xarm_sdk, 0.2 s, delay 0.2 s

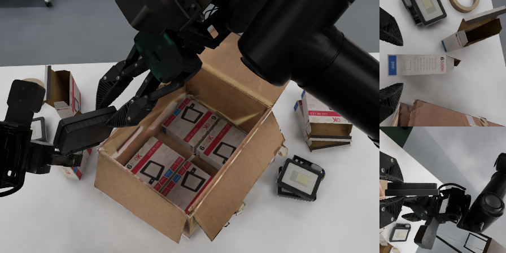R 451 73 362, -22 73 -65, 91 39 14, 22. L 521 219 108, 40 -15 -90, -36 -93 0, 62. Camera 156 -13 838, 48 -7 -88, -14 -99 0
right.set_servo_cartesian([451.3, 73.4, 361.6, 167.4, -48.6, 123.0])
right.set_gripper_position(198)
left.set_servo_cartesian([521.0, 219.2, 107.6, -179.8, -25.4, -21.1])
left.set_gripper_position(561)

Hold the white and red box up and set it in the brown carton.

right.set_gripper_position(63)
left.set_servo_cartesian([528.4, 216.4, 81.5, -179.7, -25.3, -21.1])
left.set_gripper_position(204)
